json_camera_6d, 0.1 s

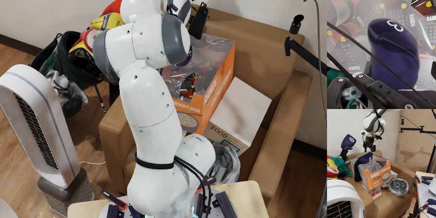R 46 -234 1476, -1 50 87, -26 84 -49, 87. Camera 1306, 0 -61 -79
{"arm": {"position": [0.046, -0.234, 1.476], "rotation": [0.967, 0.228, -0.117, -0.256, 0.835, -0.487], "gripper": 0.087}}

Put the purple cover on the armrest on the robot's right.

{"arm": {"position": [0.053, -0.231, 1.497], "rotation": [0.971, 0.211, -0.110, -0.238, 0.844, -0.481], "gripper": 0.087}}
